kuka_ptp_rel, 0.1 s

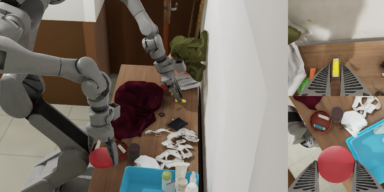R joints 72 -70 -158 -112 37 -50 55, 426 -406 153, 0 1 -100, 91 -42 0, 108. L joints -28 33 134 -82 -143 17 33, 658 199 26, 43 0 -90, 1 -100 0, 30. Camera 787 -1484 1261, -15 79 -59, 98 18 0

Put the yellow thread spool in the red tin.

R: GRIP(83.7)
L: PTP_REL {A1 0.15, A2 -0.10, A3 -0.01, A4 0.09, A5 0.01, A6 -0.09, A7 -0.01}
L: GRIP(31.6)
